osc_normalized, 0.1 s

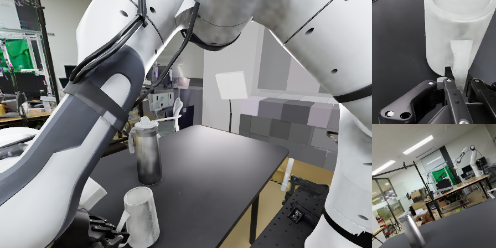R 364 325 54, 9 -71 -70, -99 -12 0, 17. Camera 20 426 430, 71 -63 -30, -66 -75 0

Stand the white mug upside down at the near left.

[0.002, 0.002, 0.000, 0.001, 0.004, 0.000, 0.99]
